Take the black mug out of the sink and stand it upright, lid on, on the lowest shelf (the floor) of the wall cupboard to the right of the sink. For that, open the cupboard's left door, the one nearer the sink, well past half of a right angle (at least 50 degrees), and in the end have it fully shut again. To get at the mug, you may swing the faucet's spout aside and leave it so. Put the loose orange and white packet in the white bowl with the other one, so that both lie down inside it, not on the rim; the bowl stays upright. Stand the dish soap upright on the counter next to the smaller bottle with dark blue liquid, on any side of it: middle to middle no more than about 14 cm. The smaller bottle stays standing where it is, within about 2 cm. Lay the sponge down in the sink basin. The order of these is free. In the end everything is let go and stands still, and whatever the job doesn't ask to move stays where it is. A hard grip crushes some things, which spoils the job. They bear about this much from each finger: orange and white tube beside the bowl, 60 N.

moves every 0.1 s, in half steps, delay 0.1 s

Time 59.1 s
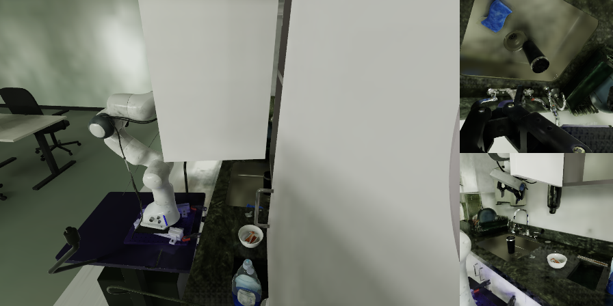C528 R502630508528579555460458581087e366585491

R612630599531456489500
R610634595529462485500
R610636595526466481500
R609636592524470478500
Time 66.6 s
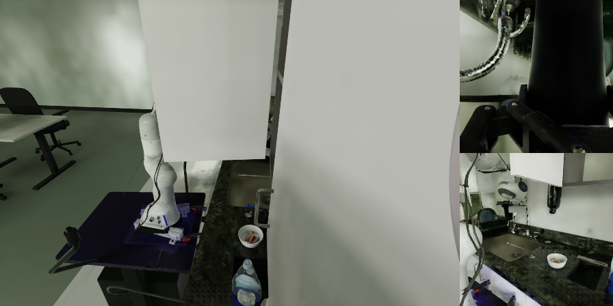C528 R559642570539545580411497545081e425574497

R426302452498518496490
R422306447498520496490
R413310439497524493490
R406316432497526493490
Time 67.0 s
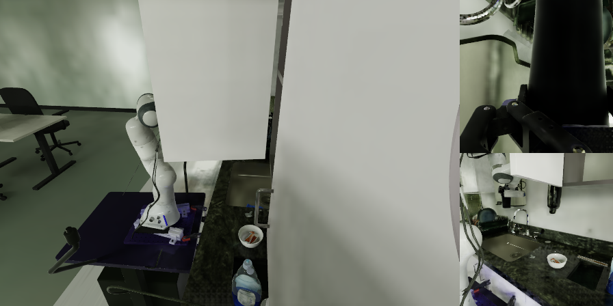C528 R549611565545545577415496552081e407573486

R396324425497528493490
R388332423497530493490
R378344416495532492490
R369356415494532494490
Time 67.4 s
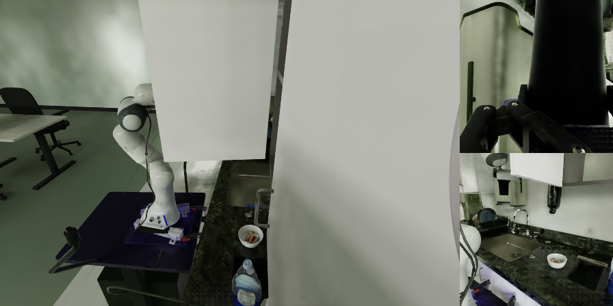C528 R536587556554544571422496562081e388576481

R361370410494534494490
R354380405493536496490
R350394400493538496490
R347404398493538496490
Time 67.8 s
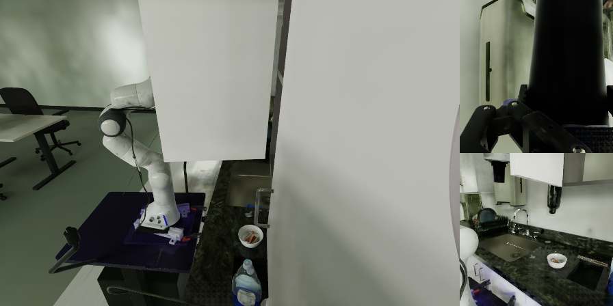C528 R517568544564544563431495573081e368584483

R346416395492540495490e368596538
R346424393492540495490e383598541
R347432391493540493490
R347438386494538494490
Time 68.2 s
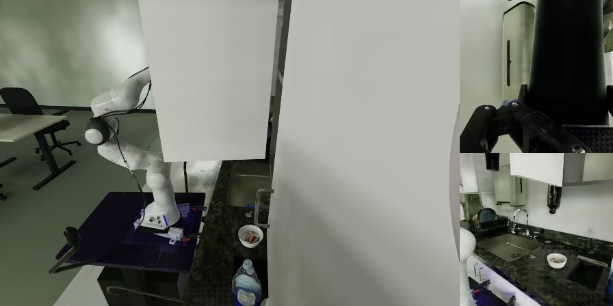C528 R498558532571545554442496581081e353595486

R349444380494538494490
R351446377493536496490
R353452374493536496490
R354456372493534496490
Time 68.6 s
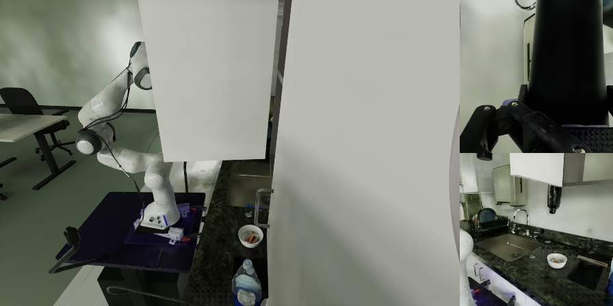C528 R473551513579545542455496589081e340609490

R358462370494532494490
R361466369494532494490
R364472364493530496490
R367476363493530496490
